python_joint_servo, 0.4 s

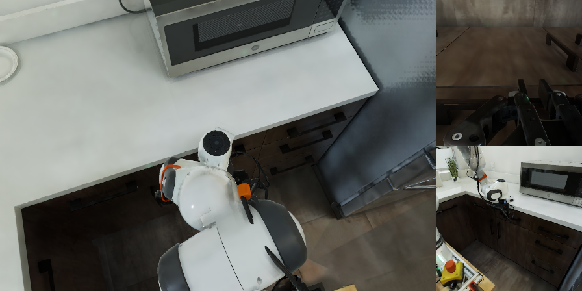R joints 19 36 -13 -124 35 167 -28, 580 22 -122, 15 2 -99, -7 100 1, 22. Camera 213 95 982, 37 -10 -92, -26 -96 0
arm.servo_j([0.338, 0.621, -0.234, -2.163, 0.604, 2.907, -0.497])
arm.gripper.move(0.022)

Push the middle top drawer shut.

arm.servo_j([0.346, 0.664, -0.251, -2.104, 0.607, 2.910, -0.497])
